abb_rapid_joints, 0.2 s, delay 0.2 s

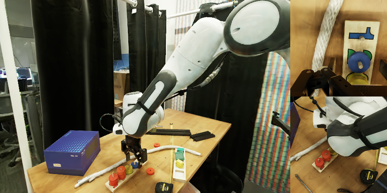R joints 12 27 1 -117 1 147 -87, 588 128 25, 0 -1 -100, -99 -14 0, 70. Camera 125 470 495, 72 -65 -24, -68 -74 -2
MoveAbsJ [11.6,27.4,0.7,-117.2,0.6,146.6,-86.8], vmax, fine, tool0;
g_MoveTo 70.4;

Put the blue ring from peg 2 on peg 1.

MoveAbsJ [11.6,26.9,0.8,-117.6,1.2,146.5,-87.0], vmax, fine, tool0;
g_MoveTo 69.6;
